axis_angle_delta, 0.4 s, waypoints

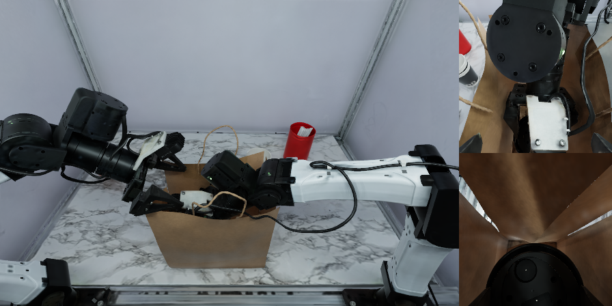R 129 79 169, 9 66 -74, 99 4 16, 71. L 121 103 313, 9 -82 -57, -100 -9 -3, 93. Camera -176 7 647, 77 -1 -64, 0 -100 2

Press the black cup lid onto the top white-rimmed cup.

right position: 0.2 0.6 -2.4; rotation: -1.00 0.06 0.00 1.9; gripper: 6.7
left position: 0.1 0.4 -1.0; rotation: 0.82 0.54 0.18 2.5; gripper: 9.4
